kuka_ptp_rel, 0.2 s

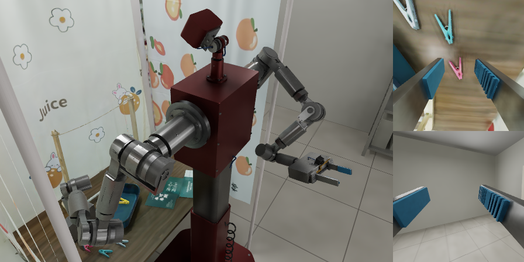R joints 29 -109 66 87 25 -126 43, -433 -132 432, -90 29 33, 30 95 -2, 74. L joints -99 -68 124 -86 -26 85 146, 344 405 70, -6 -1 -100, -8 100 -1, 46. Camera -437 756 1142, 46 -68 -58, -83 -56 0

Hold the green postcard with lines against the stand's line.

R: PTP_REL {A1 1.78, A2 -0.37, A3 6.35, A4 0.44, A5 3.67, A6 0.24, A7 -0.41}
L: GRIP(45.6)
